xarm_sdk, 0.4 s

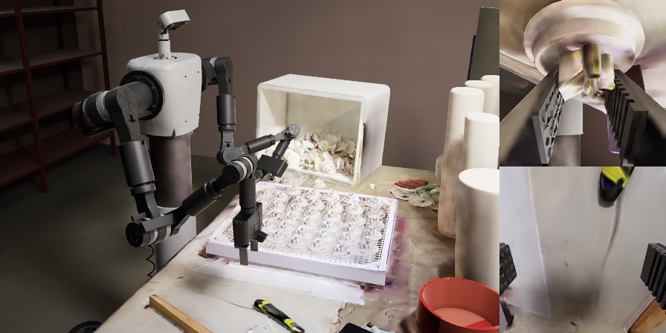R 487 -431 148, 3 -1 -100, 0 -100 1, 80. L 254 373 32, -28 -66 -69, 92 -39 0, 26. Camera 939 -1679 911, -32 88 -34, 94 34 0
right.set_servo_cartesian([487.2, -430.7, 147.7, 179.3, -1.7, -0.1])
right.set_gripper_position(850)
left.set_servo_cartesian([253.7, 372.6, 32.3, 179.9, 46.1, 67.0])
left.set_gripper_position(276)

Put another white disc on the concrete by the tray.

right.set_servo_cartesian([487.2, -430.7, 147.7, 179.4, -1.6, -0.1])
left.set_servo_cartesian([262.0, 407.5, 69.7, 180.0, 45.9, 67.2])
left.set_gripper_position(0)
